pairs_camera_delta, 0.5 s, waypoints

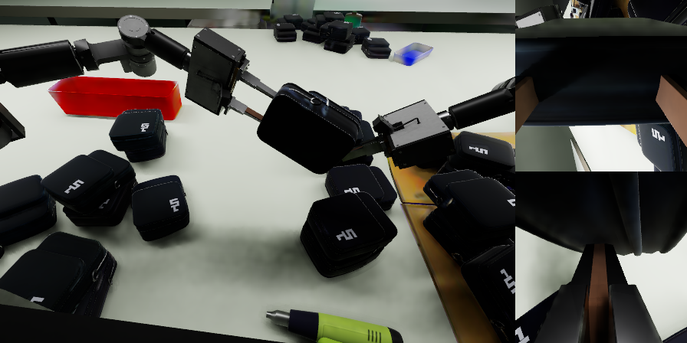R 190 -35 517, -81 31 49, 25 -58 78, 0. L 17 -131 499, 87 48 9, -35 48 80, 61. Base. Head 6 47. Camera 612, 0 -68 -73

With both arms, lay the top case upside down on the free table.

R: position x=-3 y=-1 z=-2 rotation rx=+0.1 ry=-0.2 rz=+0.4 | L: position x=+0 y=+3 z=+1 rotation rx=-3.6 ry=-1.7 rz=+0.1 grip=-1 | base forward=+0 left=+0 turn_left=+0.2
